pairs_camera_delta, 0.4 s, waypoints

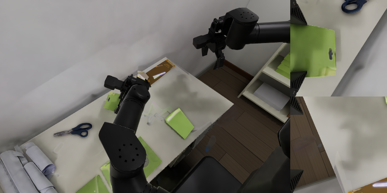R 356 -180 871, 13 53 84, -31 -78 54, 108. L -140 45 839, -40 45 80, 22 -80 56, 93. Camera 775, 0 -57 -82

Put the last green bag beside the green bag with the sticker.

R: position x=+0 y=+0 z=+0 rotation rx=+0.0 ry=+0.0 rz=-0.1 | L: position x=+109 y=+88 z=-13 rotation rx=-3.0 ry=+9.3 rz=+19.9 grip=-5
